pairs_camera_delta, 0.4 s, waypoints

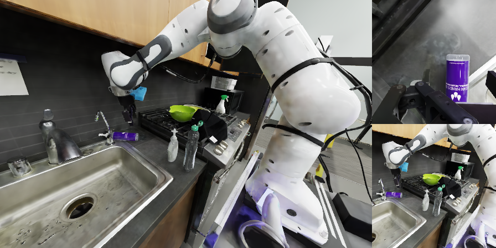R -306 -16 681, 3 82 58, 13 57 -81, 76. Camera 382, 13 -92 -38

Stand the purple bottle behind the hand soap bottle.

position x=-53 y=+32 z=+6 rotation rx=-8.4 ry=+0.6 rz=-6.3 grip=-1
